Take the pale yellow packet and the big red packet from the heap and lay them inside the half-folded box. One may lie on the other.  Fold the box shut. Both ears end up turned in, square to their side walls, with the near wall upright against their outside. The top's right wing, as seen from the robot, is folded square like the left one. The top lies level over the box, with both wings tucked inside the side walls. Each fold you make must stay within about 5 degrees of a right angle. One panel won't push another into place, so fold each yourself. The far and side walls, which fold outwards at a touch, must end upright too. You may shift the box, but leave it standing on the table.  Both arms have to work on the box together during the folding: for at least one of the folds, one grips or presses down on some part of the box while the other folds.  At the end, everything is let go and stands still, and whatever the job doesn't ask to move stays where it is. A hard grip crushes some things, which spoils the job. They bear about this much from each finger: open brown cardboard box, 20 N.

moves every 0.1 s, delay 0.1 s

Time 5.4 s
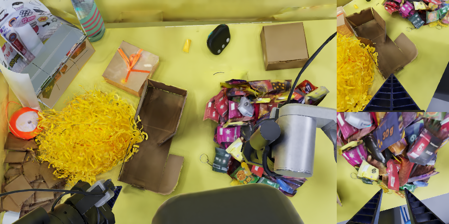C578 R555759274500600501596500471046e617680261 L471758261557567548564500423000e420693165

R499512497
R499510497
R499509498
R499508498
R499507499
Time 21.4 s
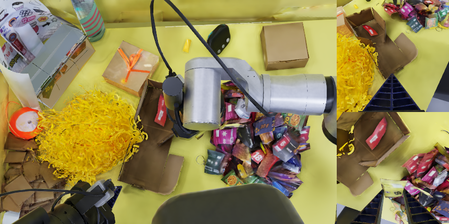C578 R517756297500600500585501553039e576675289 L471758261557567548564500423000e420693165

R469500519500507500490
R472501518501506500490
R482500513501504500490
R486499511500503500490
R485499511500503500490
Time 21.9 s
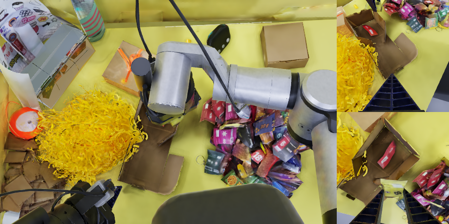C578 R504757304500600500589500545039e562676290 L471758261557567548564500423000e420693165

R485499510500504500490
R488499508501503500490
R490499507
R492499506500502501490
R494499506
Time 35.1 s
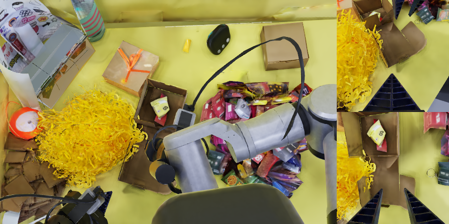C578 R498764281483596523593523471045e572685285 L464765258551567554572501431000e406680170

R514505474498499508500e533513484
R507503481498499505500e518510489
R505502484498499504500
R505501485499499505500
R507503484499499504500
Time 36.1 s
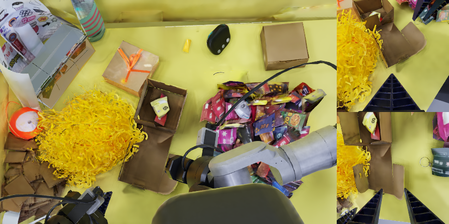C578 R504764272466591524587540473045e591689277 L464765258551567554573500431000e406680170

R503502489499499503500
R504502491
R502502491
R500501493
R500501493
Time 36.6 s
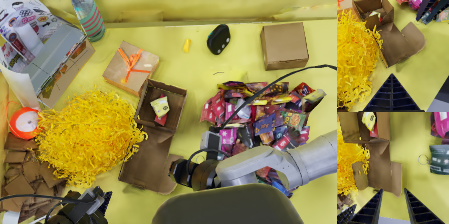C578 R505764270463590524586543473045e594689276 L464765258551567554573500431000e406680170

R500502493
R500502494
R500501495
R500500497
R500500498
hold
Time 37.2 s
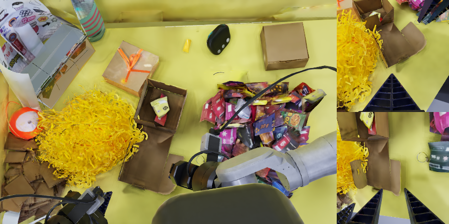C578 R505765269463590523586543473045e594690275 L464765258551567554573500431000e406680170

hold
R495509502502501499514
R492515503505502499514
R494517503505502498508
R496514502503502498500
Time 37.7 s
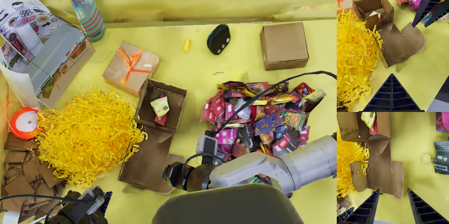C578 R503768269464589528586543474058e591693274 L464765258551567554573500431000e406680170

R497511504
R499509503
R499508503
R498506503
R498506503
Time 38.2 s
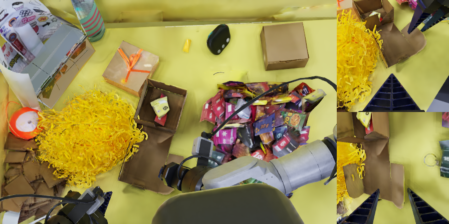C578 R501773270465589530586543473058e588697273 L464765258551567554573500431000e406680170

R498506503
R499506502
R500504502e500505495
R500502501e500504496
R500500502
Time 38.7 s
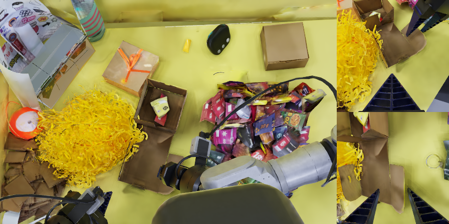C578 R500776271465589529586542473058e587698272 L464765258551567554573500431000e406680170

R500500503
R500500503
R500500503
R500499502
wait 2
R499500501501500500460
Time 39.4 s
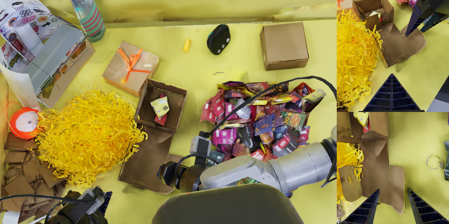C578 R500776271465589530586543473058e587698272 L464765258551567554573500431000e406680170

R498500501501500500460
R499498499500500499460
R500496500499500498479
R497494500498500495494
R499496499498500492500
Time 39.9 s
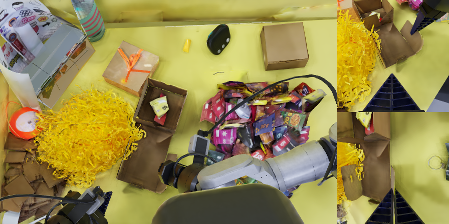C578 R500774272468590530587540473004e584698273 L464765258551567554573500431000e406680170

R496497501497499489500
R495498503496499485500
R493501504496500483500
R492503504496500483500
R494506504496501485500
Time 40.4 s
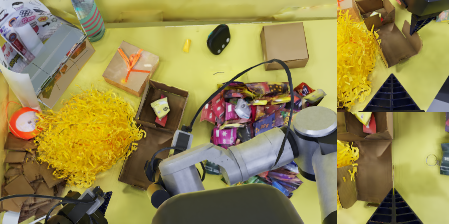C578 R498774271492597522595515472002e567696278 L464765258551567554573500431000e406680170

R495508504496501486500
R498507504497500488500
R500504503498501491500
R501502503497501492500
R502499502496500492500e481484506
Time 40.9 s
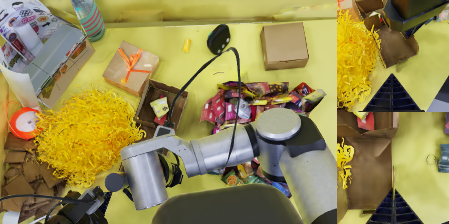C578 R496776272513598515595492471003e551694278 L464765258551567554573500431000e406680170

R502491504491500498500e497480514
R503485507486500503500
R504484510484501505500
R501485509483501505500
R502486510483501505500
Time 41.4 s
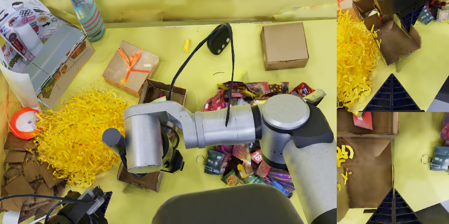C578 R497770274512599492596486476002e551688282 L464765258551567554573500431000e406680170

R502487511484502505500e507489508
R503488513484502504500e502488507
R504488515484501504500
R504489515483502504500
R503490514483502504500
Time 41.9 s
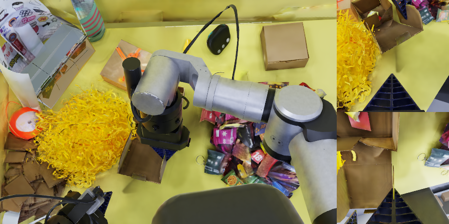C578 R498763278503592460597488480002e553684285 L464765258551567554573500431000e406680170

R502494509491502502500
R501499504
hold
hold
L512506506502497502500
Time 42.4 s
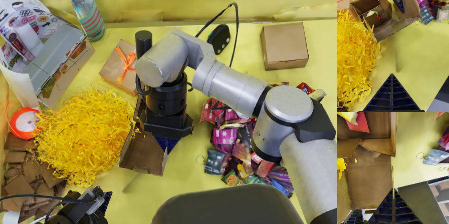C578 R499761281500587450597488480002e548683285 L464765258551567554573500431000e408682169

L524512513504495504500
L530513515504494504500
L518508509502496502500
L518509509501497502500
L520514512502496505500
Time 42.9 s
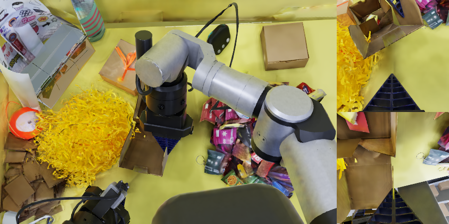C578 R499761281500587450597488480002e548683285 L474770263542567562577509437000e427695163

L524511513503496503500
L518509510502497502500
L511507510
L506505511
L504503512
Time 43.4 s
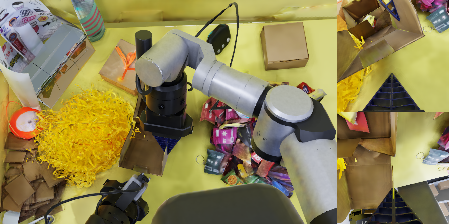C578 R499761281500587450597488480002e548683285 L482775269536567565580515442000e443703163

L503503510
L503502509
L503502508
L502501507
L502501506
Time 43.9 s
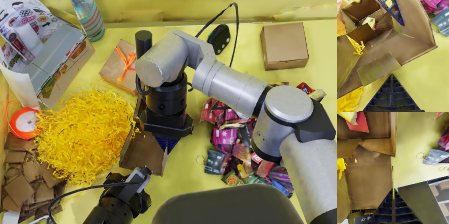C578 R499761281500587450597488480002e548683285 L483776273536567566580515442000e445706167

L502501506
L502502507501500501500e494504507
L502501505e494503506
L503499502
L501499502
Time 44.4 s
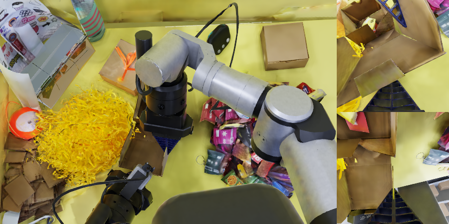C578 R499761281500587450597488480002e548683285 L484777274535567566580516442000e444708168

L501499502
L501499502
L501499502
L501499502
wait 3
R500500500500500500524
R500500500500500500524
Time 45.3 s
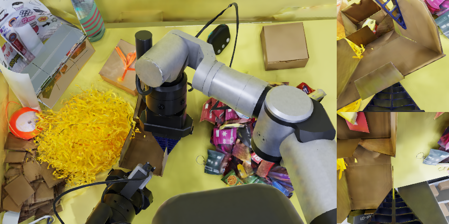C578 R499761281500587450597488480006e548683285 L484777275535566566580516442000e443708169

R500500500500500500514
hold
hold
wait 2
R501487507
R503474514502500500500
